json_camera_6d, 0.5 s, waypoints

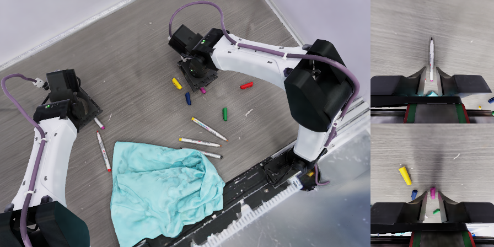R 48 -125 773, -10 4 99, 84 -54 10, 33. L -299 -28 744, -29 -13 95, 74 -66 14, 30. Camera 752, 0 -19 -98
{"right": {"position": [0.048, -0.125, 0.773], "rotation": [-0.537, -0.844, -0.020, 0.838, -0.536, 0.104], "gripper": 0.033}, "left": {"position": [-0.299, -0.028, 0.744], "rotation": [-0.606, -0.740, -0.290, 0.739, -0.659, 0.137], "gripper": 0.030}}

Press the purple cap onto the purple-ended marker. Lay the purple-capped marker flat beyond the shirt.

{"right": {"position": [0.050, -0.121, 0.781], "rotation": [-0.536, -0.844, -0.018, 0.839, -0.534, 0.102], "gripper": 0.032}, "left": {"position": [-0.298, -0.026, 0.758], "rotation": [-0.598, -0.742, -0.303, 0.746, -0.654, 0.129], "gripper": 0.030}}
